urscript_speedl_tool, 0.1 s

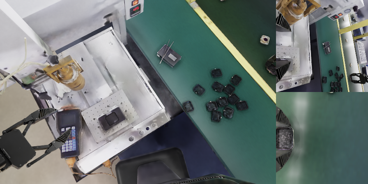R 606 736 299, 0 100 0, 65 0 -76, 46. L -210 494 46, 59 54 60, 59 22 -78, 59. Camera 754, 0 97 25, 100 0 0

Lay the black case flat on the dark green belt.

speedl(in_tool([0.004, 0.000, 0.010, 0.00, 0.00, 0.00]), a=5) # right
rq_move(164) # right
speedl(in_tool([0.000, 0.000, 0.000, 0.00, 0.00, 0.00]), a=5) # left
rq_move(92) # left
